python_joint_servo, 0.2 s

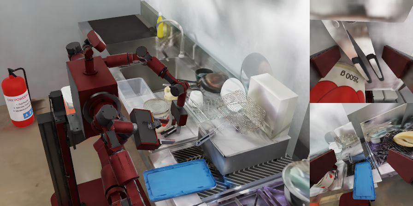R joints 129 11 -21 -140 126 107 85, 184 -500 437, 93 -2 -37, -15 -94 -32, 92. L joints -10 112 37 -52 -132 70 -54, 463 -14 17, -13 1 -99, -12 -99 0, 77. Camera -265 -1450 1291, 31 76 -56, 92 -38 0
right.servo_j([2.254, 0.188, -0.375, -2.448, 2.206, 1.863, 1.475])
right.gripper.move(0.092)
left.servo_j([-0.173, 1.946, 0.641, -0.910, -2.299, 1.228, -0.935])
left.gripper.move(0.077)

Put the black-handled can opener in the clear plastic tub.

left.servo_j([-0.168, 1.948, 0.643, -0.910, -2.295, 1.223, -0.933])
left.gripper.move(0.076)
